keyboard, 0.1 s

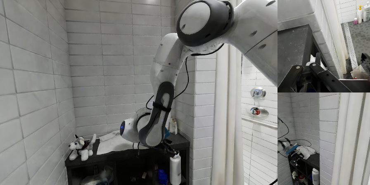R 189 383 605, 81 49 32, 20 28 -94, 72. Camera 721, 0 10 100, 100 3 0

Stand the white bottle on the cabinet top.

> d2 f14 w5 q4 l4
